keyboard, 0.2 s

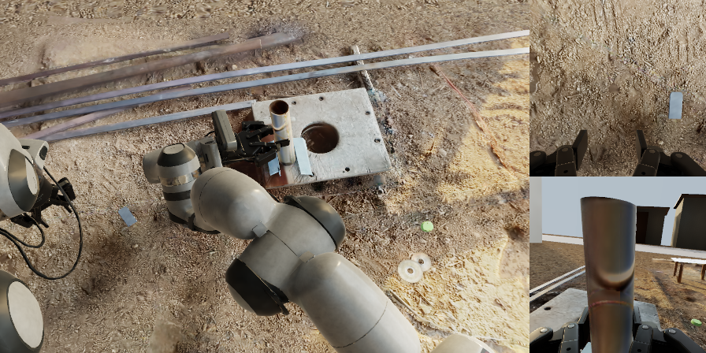R 46 942 649, 95 3 30, 30 -9 -95, 45. L -490 949 426, -1 100 0, 77 1 63, 56. Camera 1128, 0 87 49, 100 0 0

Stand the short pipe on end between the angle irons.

R> a1 r2 s1 z15
